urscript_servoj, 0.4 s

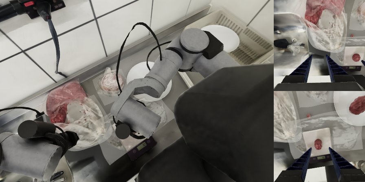R joints -105 -21 72 -110 -86 92 34, 241 62 94, 20 -3 -98, -18 -98 0, 62. L joints 65 110 80 -133 97 72 42, 306 312 150, 26 0 -97, -2 -100 -1, 51. Camera 111 129 750, 35 -24 -91, -56 -83 0
servoj([-1.8325, -0.3734, 1.2534, -1.9283, -1.4983, 1.6017, 0.5858]) # right
rq_move(102) # right
servoj([1.1331, 1.9222, 1.3928, -2.3215, 1.6981, 1.2487, 0.7384]) # left
rq_move(129) # left

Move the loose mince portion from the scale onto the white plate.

servoj([-1.8528, -0.3231, 1.2951, -1.8913, -1.4922, 1.5721, 0.6194]) # right
rq_move(105) # right
servoj([1.1369, 1.8934, 1.3880, -2.2817, 1.7046, 1.2548, 0.7850]) # left
rq_move(126) # left
